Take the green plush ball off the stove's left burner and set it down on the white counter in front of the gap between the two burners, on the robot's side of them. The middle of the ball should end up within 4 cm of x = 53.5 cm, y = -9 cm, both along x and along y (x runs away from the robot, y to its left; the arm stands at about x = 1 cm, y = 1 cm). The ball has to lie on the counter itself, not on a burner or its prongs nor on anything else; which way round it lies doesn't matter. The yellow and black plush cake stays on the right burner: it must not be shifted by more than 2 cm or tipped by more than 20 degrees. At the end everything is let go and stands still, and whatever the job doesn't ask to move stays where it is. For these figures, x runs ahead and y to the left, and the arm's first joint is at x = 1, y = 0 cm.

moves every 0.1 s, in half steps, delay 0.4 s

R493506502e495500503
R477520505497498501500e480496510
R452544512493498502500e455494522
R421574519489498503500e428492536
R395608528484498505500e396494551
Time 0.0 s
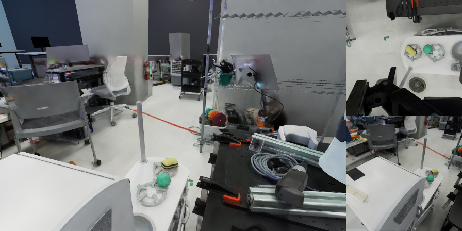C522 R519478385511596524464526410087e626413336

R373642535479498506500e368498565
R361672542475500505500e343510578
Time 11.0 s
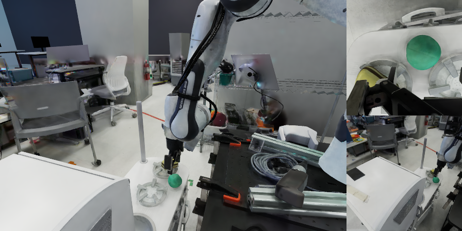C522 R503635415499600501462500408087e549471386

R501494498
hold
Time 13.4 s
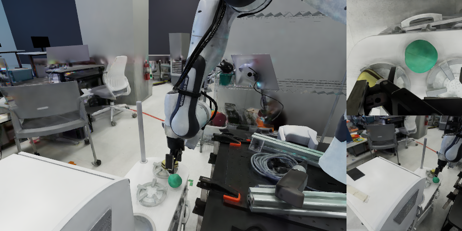C522 R504632414500600500462500407087e549469385

hold
hold
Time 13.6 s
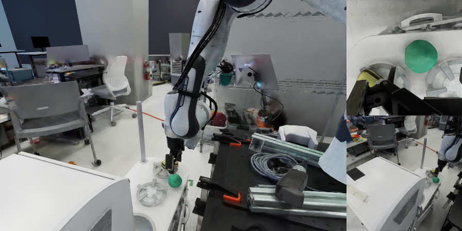C522 R504632414500600500462500407087e549469385

hold
hold
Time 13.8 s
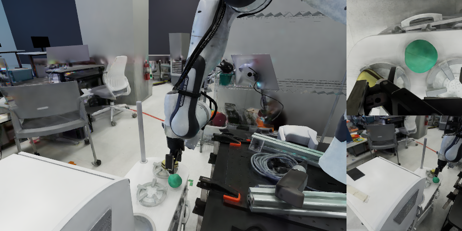C522 R504632414500600500462500407087e549469385

hold
hold
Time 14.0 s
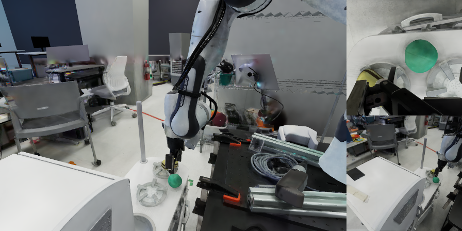C522 R504632414500600500462500407087e549469385

hold
hold
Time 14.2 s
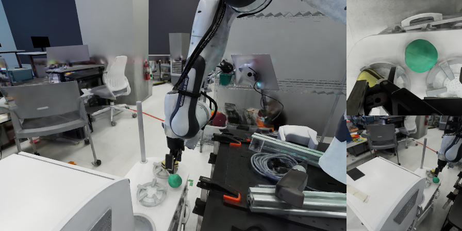C522 R504632414500600500462500407087e549469385

hold
hold
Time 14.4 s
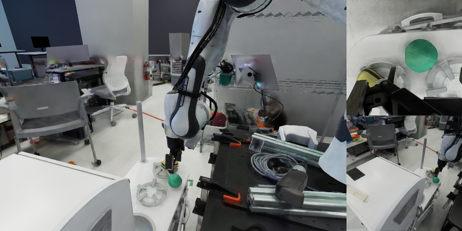C522 R504632414500600500462500407087e549469385

done
